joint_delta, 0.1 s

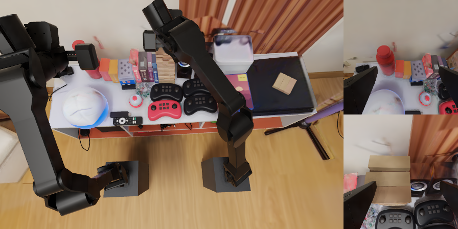R joints 34 117 130 -68 25 31, 448 -9 281, 66 -5 -75, -7 -100 0, 86. L joints 16 79 100 -61 13 11, 355 288 370, 78 -2 -63, -2 -100 0, 85. Camera 12 13 810, 31 -1 -95, -4 -100 -1

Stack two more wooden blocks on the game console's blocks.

R531530536503499500499
